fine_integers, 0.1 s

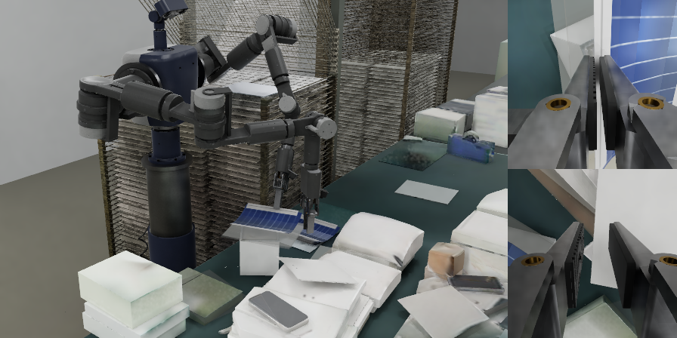R 580 -186 206, -1 1 -100, 56 -83 -1, 18. L 428 -19 186, 0 -46 -89, -3 -89 46, 3. Camera 943 -1677 951, -32 88 -34, 94 34 0
58035,-18574,20622,-29972,-9111,65,1822,42837,-1893,18631,26662,-363,22,336

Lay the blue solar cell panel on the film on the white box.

58033,-18574,20620,-29982,-9090,67,1946,42609,-2422,18694,26640,-283,-43,0
